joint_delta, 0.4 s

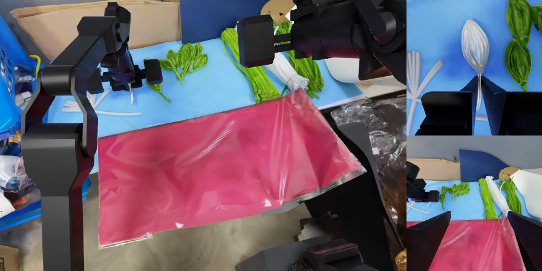R joints 0 69 74 -45 -1 0, 348 -198 304, 76 1 -65, 1 -100 0, 86. L joints -12 146 128 -56 -4 -12, 544 95 26, 27 1 -96, 1 -100 0, 3. Camera 37 5 581, 49 -12 -86, -22 -98 1

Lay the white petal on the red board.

L499479535447500499497
